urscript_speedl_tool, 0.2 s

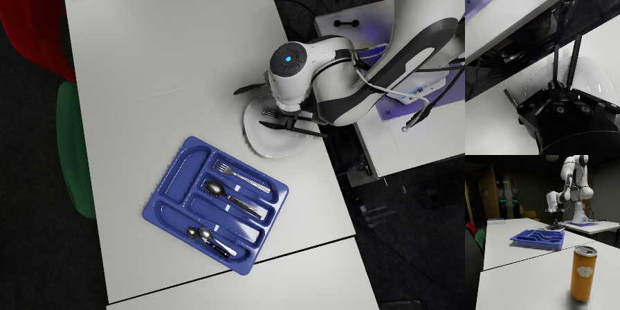R 196 772 300, 26 96 4, -22 10 -97, 10. Camera 817, 1 97 22, 100 -1 0

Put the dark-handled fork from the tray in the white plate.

speedl(in_tool([-0.003, 0.001, 0.002, 0.00, 0.00, 0.00]), a=5)
rq_move(187)
